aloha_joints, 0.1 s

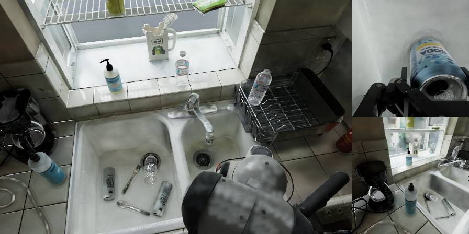R joints -26 13 -14 -144 -7 160 63, 355 -317 -112, -2 -11 -99, 99 -10 -1, 72. Camera 61 36 885, 59 -7 -80, -13 -99 -1
[-0.454, 0.233, -0.243, -2.518, -0.128, 2.797, 1.095, 0.82]

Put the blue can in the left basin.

[-0.453, 0.246, -0.241, -2.511, -0.122, 2.802, 1.093, 0.74]
